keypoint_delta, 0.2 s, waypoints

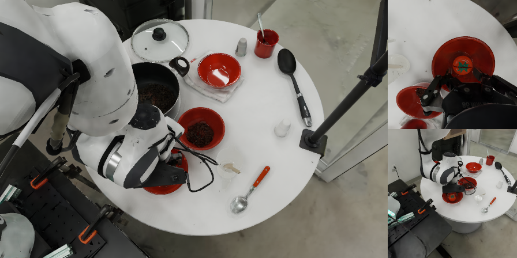R -107 827 285, 0 100 1, -100 0 -9, 68. Camera 871, -1 89 45, 100 1 0

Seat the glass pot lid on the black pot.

R499428509494499500503499501
